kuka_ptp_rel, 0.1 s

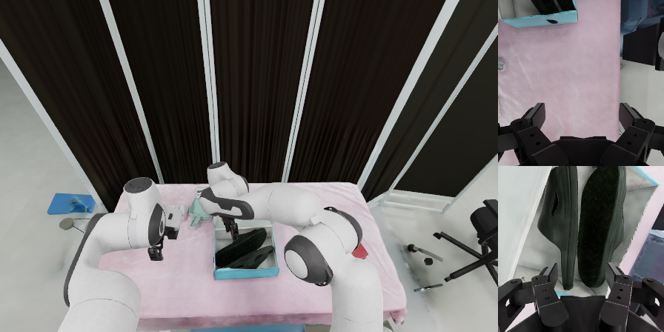R joints 20 29 19 -96 -5 103 56, 463 100 181, -32 -16 -94, -82 -45 35, 57. L joints 4 -39 8 -152 6 113 55, 329 327 321, -1 1 -100, -100 3 1, 85. Camera -106 48 1165, 70 -2 -71, 0 -100 2

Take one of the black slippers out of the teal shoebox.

R: PTP_REL {A1 0.24, A2 0.64, A3 -0.02, A4 0.92, A5 -0.13, A6 -0.42, A7 0.05}
R: GRIP(57.4)
